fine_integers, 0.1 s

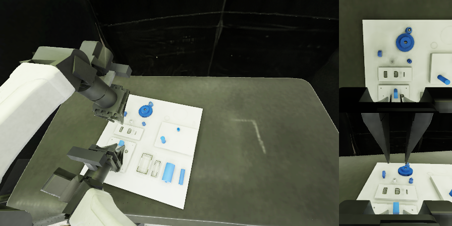R 350 189 36, 95 -20 -26, -21 -98 -1, 29. L 409 173 131, 23 -6 -97, -26 -97 0, 30. Camera 189 -28 543, 51 5 -86, 1 -100 -5
34979,18859,3562,23823,-2579,18349,2867,40918,17316,13138,30602,-4069,3640,3044

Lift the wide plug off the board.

34981,18863,3561,23828,-2596,18344,2736,40917,17316,13137,30602,-4069,3639,3000
